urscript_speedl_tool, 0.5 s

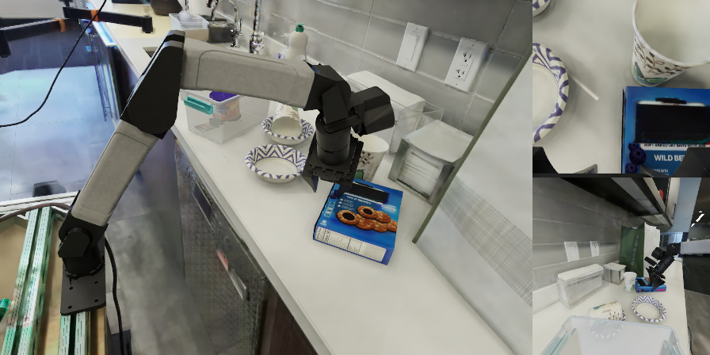R 161 410 568, 24 82 51, 93 -4 -37, 46. Camera 463, 5 56 83, 100 -9 0

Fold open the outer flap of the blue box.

speedl(in_tool([0.000, 0.018, -0.002, 0.00, 0.00, 0.00]), a=5)
rq_move(184)
